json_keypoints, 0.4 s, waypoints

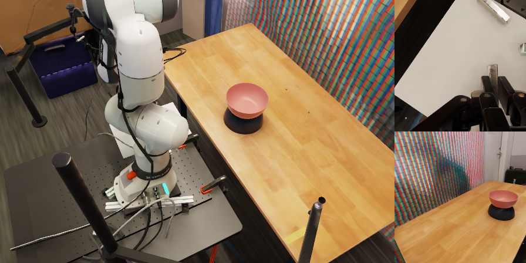R 100 295 53, 27 -38 -89, -81 -58 0, 9. Camera -118 -618 1079, 25 56 -79, 91 -41 0
{"arm": {"points": [67.8, 339.9, 159.8, 111.5, 303.1, 53.3, 88.2, 286.5, 53.3]}}

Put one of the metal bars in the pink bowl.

{"arm": {"points": [187.7, 287.3, 254.9, 222.3, 255.5, 144.1, 206.0, 243.9, 144.1]}}
